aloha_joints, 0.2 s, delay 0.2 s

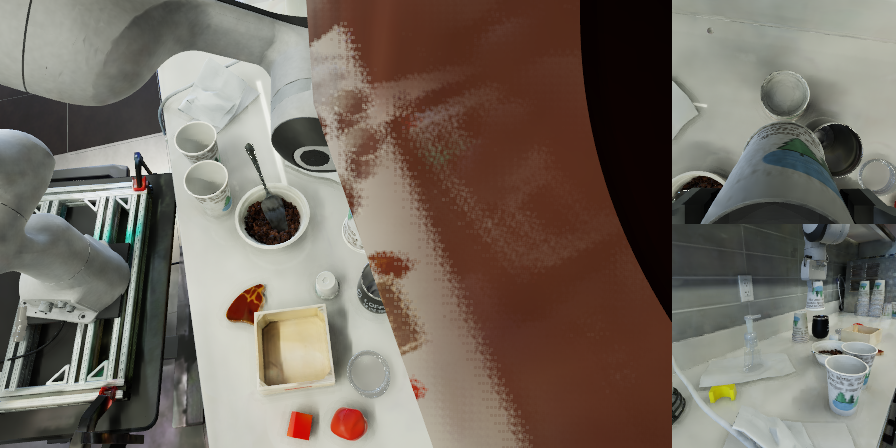R joints -17 7 15 -113 -2 120 24, 581 -28 254, -1 1 -100, 34 -94 -1, 66. Camera 494 -353 844, 4 45 -89, 100 -8 0
[-0.295, 0.131, 0.254, -1.973, -0.033, 2.091, 0.418, 0.84]

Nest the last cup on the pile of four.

[-0.259, 0.270, 0.255, -1.790, -0.070, 2.046, 0.460, 0.83]
